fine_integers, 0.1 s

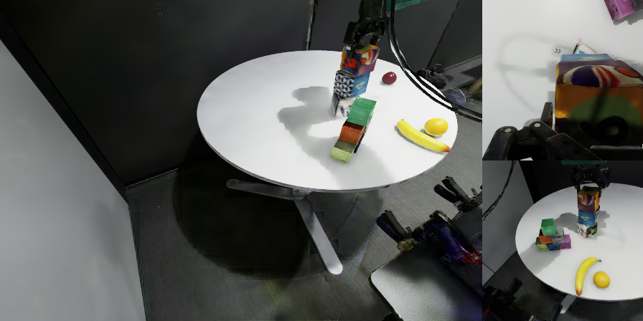R 679 -108 215, 0 0 -100, -3 100 0, 88. Camera 142 548 542, 66 -25 -71, -43 -90 -8
67896,-10767,21526,-402,31381,-67,8774

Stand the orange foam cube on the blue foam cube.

68021,-10738,26744,-541,31462,54,8792
